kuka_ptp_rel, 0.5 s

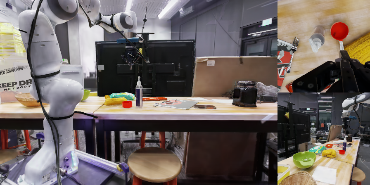R joints 0 -13 -9 -107 -1 95 -21, 481 -91 275, 1 0 -100, -21 98 0, 0. Camera -389 -572 237, 89 43 -13, 44 -90 -1

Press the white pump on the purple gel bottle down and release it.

PTP_REL {A1 -0.64, A2 2.46, A3 -1.10, A4 2.62, A5 0.36, A6 -0.08, A7 -1.71}
